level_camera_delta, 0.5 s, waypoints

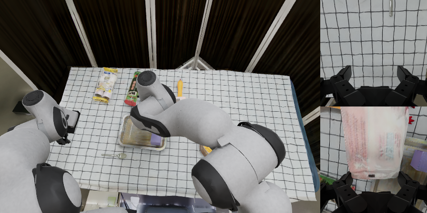R -49 948 478, 1 99 12, 9 12 -99, 82. L -421 927 344, 0 100 0, -12 0 -99, 85. Camera 1077, -1 89 46, 100 1 0

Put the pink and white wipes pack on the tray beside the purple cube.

R391513479503524497488 L500500500500500500499
